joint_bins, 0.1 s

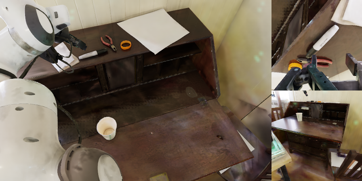R joints 57 45 -39 -55 0 113 57, 723 392 335, 48 -21 -85, 40 92 0, 56. Camera 197 69 837, 55 9 -83, 15 -99 0

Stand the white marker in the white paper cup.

128 129 128 129 128 128 128 162
